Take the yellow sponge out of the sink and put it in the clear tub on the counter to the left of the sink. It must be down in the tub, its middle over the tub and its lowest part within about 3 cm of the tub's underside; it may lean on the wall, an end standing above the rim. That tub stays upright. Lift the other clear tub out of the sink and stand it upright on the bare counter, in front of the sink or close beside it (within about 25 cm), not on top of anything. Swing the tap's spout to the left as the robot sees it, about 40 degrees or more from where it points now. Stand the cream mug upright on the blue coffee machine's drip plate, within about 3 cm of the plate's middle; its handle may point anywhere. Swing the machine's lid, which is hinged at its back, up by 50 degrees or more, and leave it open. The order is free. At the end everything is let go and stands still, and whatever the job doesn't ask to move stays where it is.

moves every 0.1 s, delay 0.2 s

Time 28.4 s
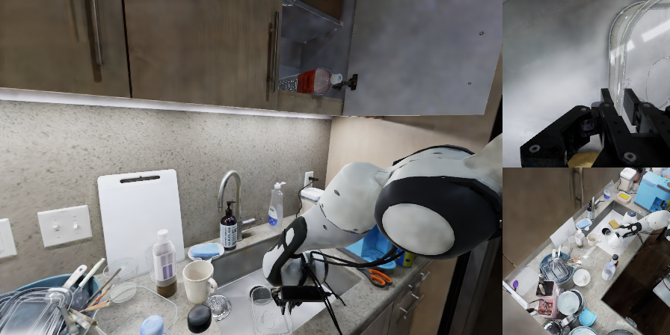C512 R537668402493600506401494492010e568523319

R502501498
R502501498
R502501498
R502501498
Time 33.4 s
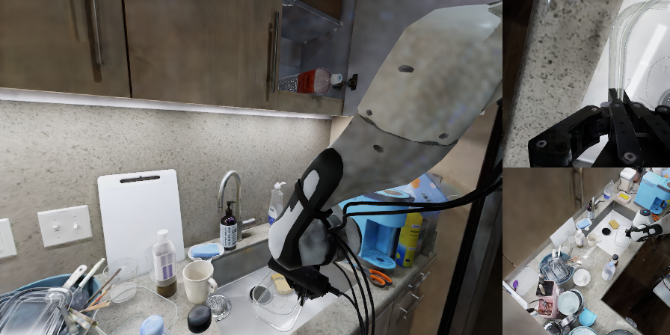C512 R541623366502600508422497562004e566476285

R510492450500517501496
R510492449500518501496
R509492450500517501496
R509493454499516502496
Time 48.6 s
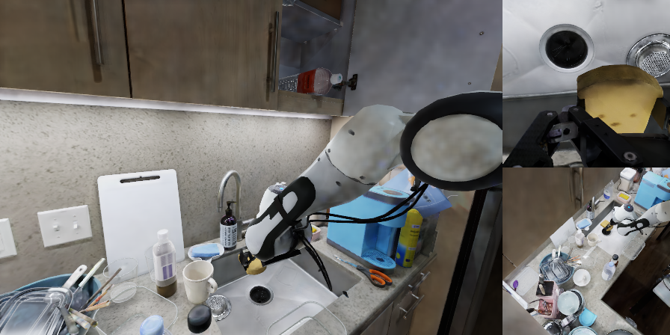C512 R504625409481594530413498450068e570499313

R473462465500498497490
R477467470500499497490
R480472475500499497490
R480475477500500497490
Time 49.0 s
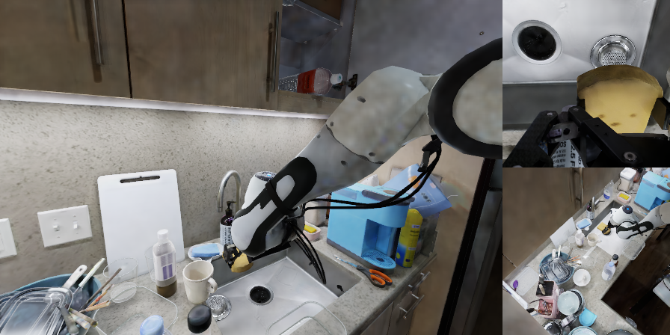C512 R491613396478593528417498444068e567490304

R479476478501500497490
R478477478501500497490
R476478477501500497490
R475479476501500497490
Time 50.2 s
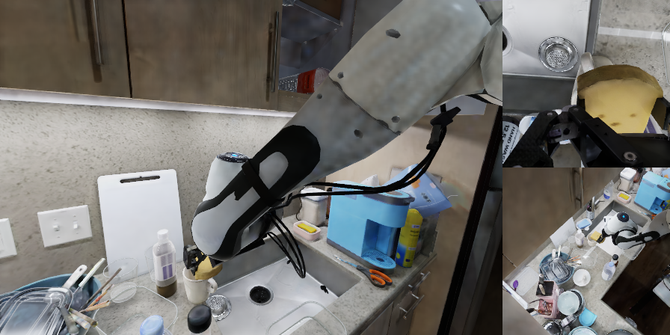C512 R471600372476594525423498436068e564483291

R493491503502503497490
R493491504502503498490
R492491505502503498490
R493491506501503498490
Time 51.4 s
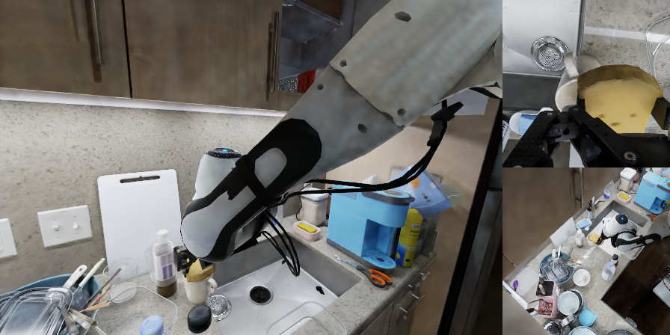C512 R468597369477594526423499436068e563482289

R497501505
R497504503
R498505501
R499505501
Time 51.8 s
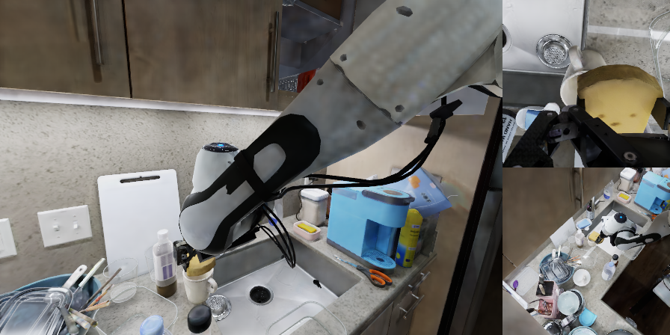C512 R467595370479594526422500437068e563482289

R499502500
hold
R500498500
R500498500
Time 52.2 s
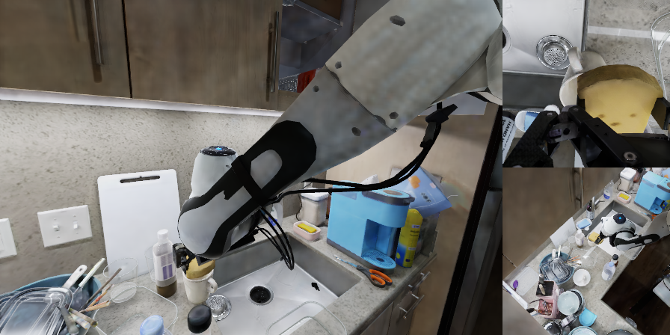C512 R467597370479594526422500437068e562483289

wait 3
R493501493499496500490
R485503486497492499490
R474507476495486498490
R467510471494481497490
R471510478494483497490
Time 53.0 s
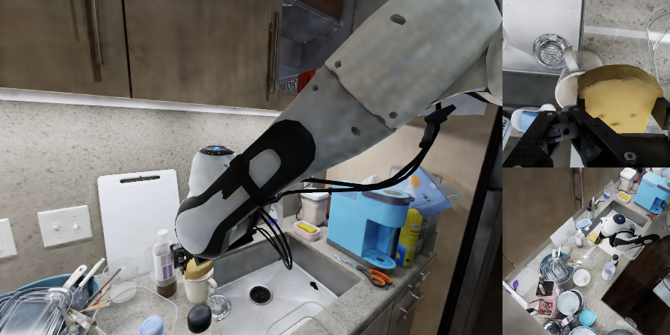C512 R464597367479595524425500434068e562484289

R470511480494482497490
R468512480493481497490
R471511483493483498490
R468512481493483498490
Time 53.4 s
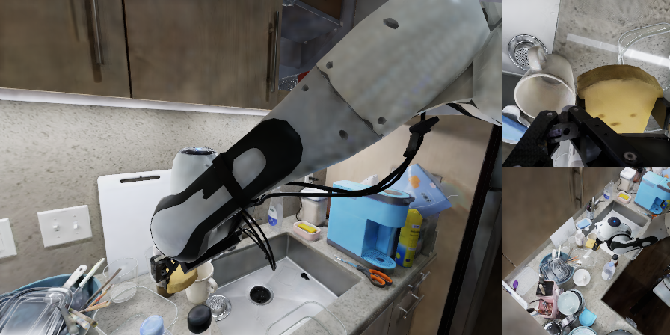C512 R456599359479596517436500423068e560487290

R466514479493481497490
R469513482493484498490
R469522485494486498490
R471531489494489497490
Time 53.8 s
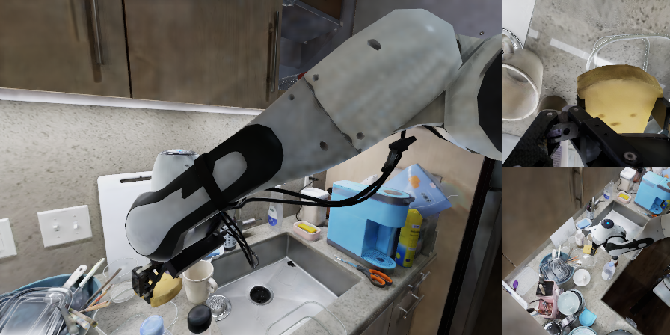C512 R448602350482598507451497413068e556496292

R478527495495492498490
R481531500496494499490
R484531503497496499490
R487526503497497499490
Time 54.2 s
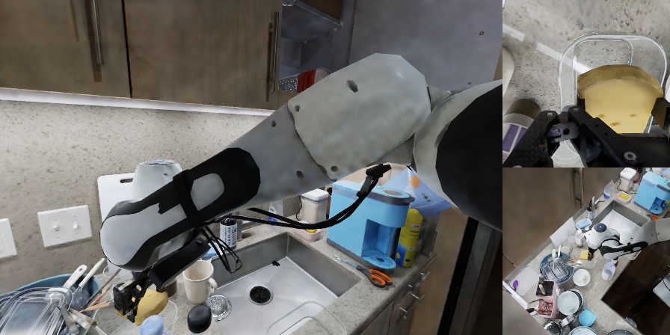C512 R442610346485599502457495410068e553507293

R488523503498497500490
R490520503498497501490
R491518503498498501490
R493513502
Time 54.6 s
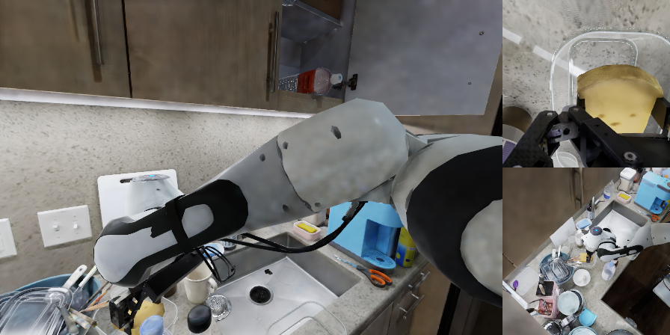C512 R440617347487599500458495410068e551517294

R494511502
R495509502
R496509502
R496510501
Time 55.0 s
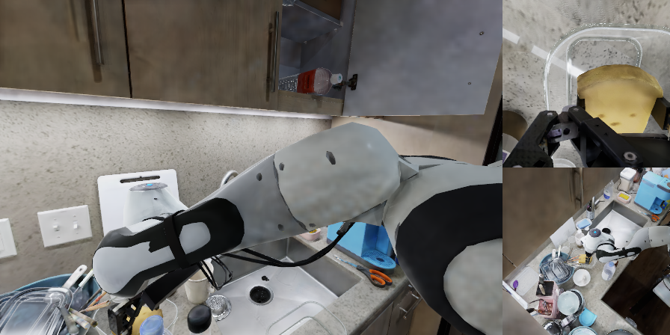C512 R439621347487599500458495409068e550523295

R497510501
R497509501
R498506501
R498503501
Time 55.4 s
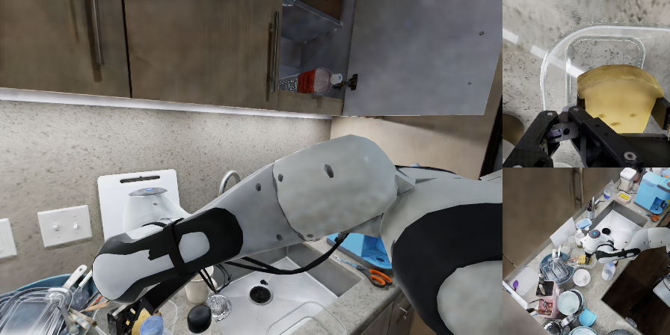C512 R438624347487599500458495409068e550525295

R498501501498498501514
R498500501498498501511
R499500501498498501511
R499500502499499501505
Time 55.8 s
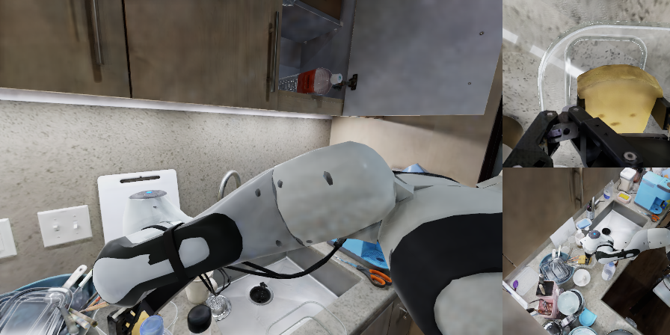C512 R438625347487599500458495409070e550527295

hold
hold
hold
hold
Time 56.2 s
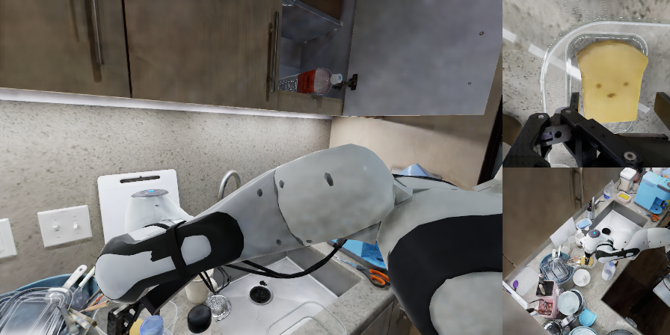C512 R438625348486599499459493409079e550528295

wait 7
R501491499
R502482500
R504467500
R507454501
R517443504
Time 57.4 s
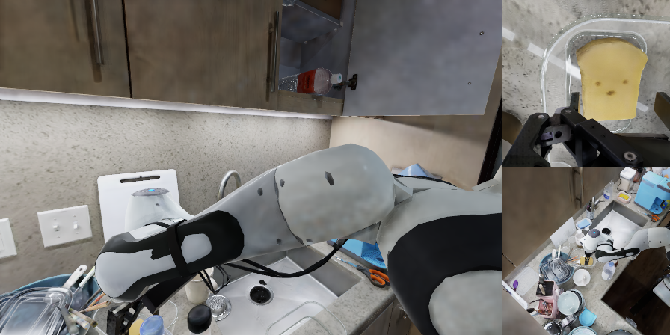C512 R437622348485599499459493409079e550526296

R527437507500500499500
R539449511501501500471
R547463513502502502471
R553481514504503504474
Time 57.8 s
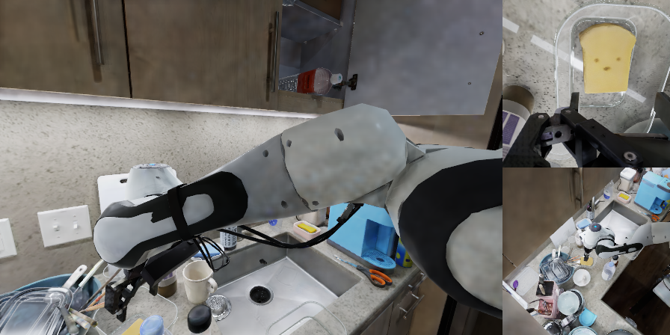C512 R437608350483599500459494409077e552516296

R558493514505504506484
R561499513506505507495
R563499512506505509500
R556496508505505508500
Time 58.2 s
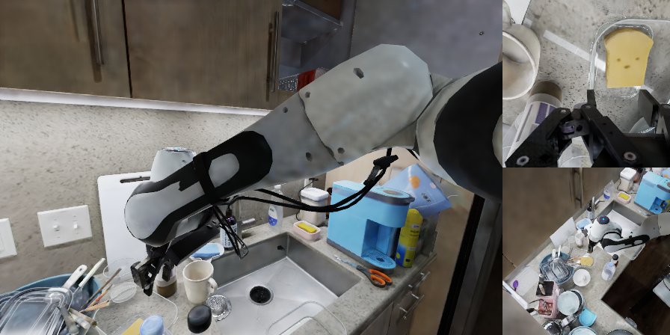C512 R447602357479598506457496410049e557499297

R556493508505505508500
R556491509505505509500
R556491511506506510500
R558493514506506510500
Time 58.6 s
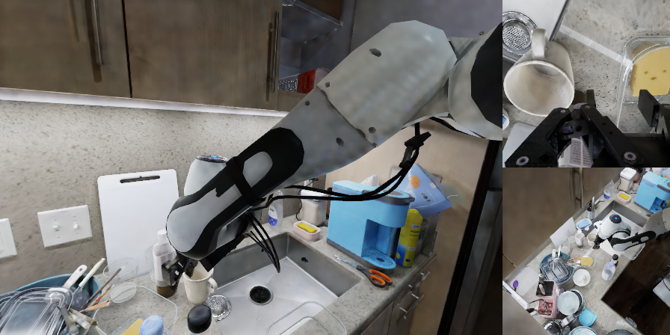C512 R459603364472595513454499411050e564488297

R556494513506506510500
R551494511505505509500
R543494507505504508500
R530498504503503506500
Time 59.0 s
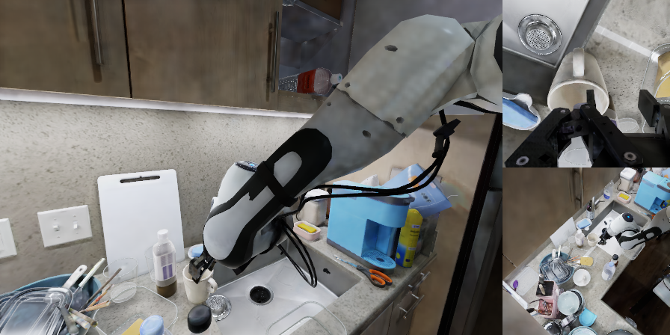C512 R473603371463590522449500414050e570482299

R519502502502503504500
R511505502502502503500
R506506502502502503500
R504507503502502503500
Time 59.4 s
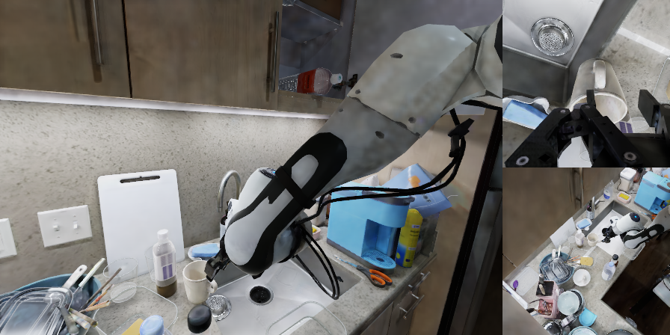C512 R479604373460588524448500415050e573480302

R505509505501502503500
R505509507501502503500
R504509509501502503500
R503507509502502503500
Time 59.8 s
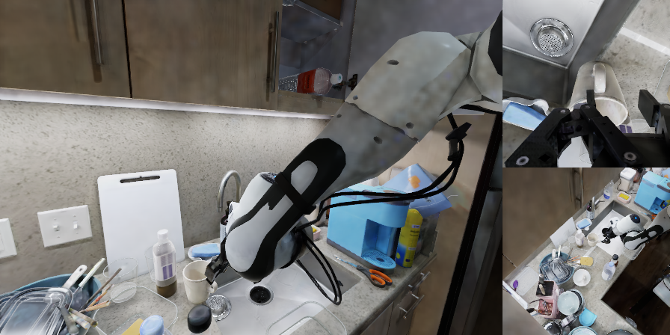C512 R479607373459588525448500415050e573481303

R501504508502502503500
R501502506502502503500
R501500505501502502500
R502499505501502502500
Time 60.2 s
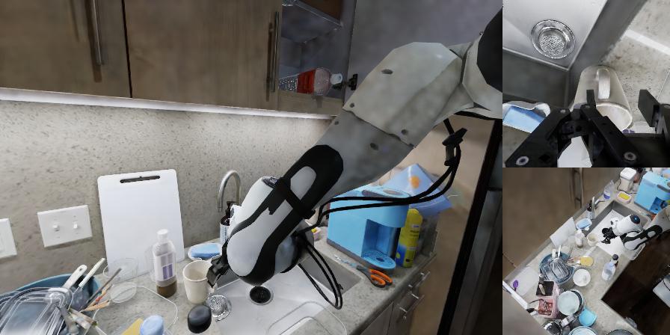C512 R479609374459588525448500415050e573483304

R502499505501502502500
R502499505
R502500503
R502501501
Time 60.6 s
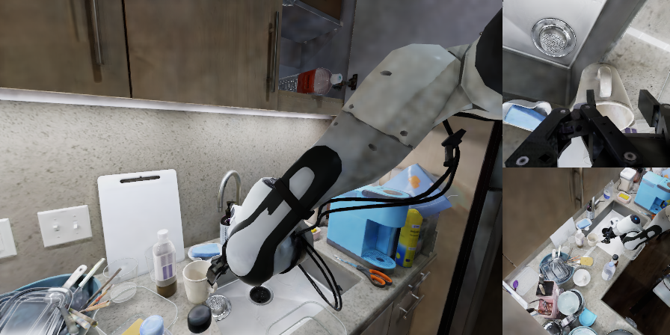C512 R479608375458587527447500415050e573483304

hold
hold
hold
hold
